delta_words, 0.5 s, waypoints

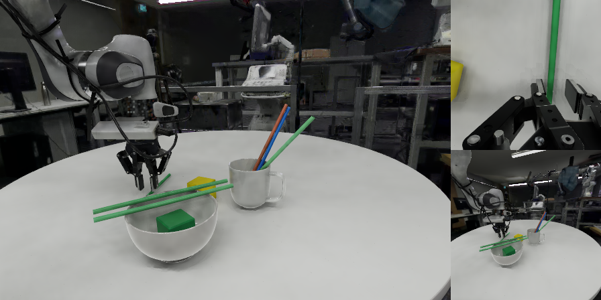R -204 268 637, 0 100 -1, -99 0 17, 30. Camera 300, -1 28 96, 100 4 0

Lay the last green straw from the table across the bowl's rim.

R left 1 down 13 cw 1 open 1
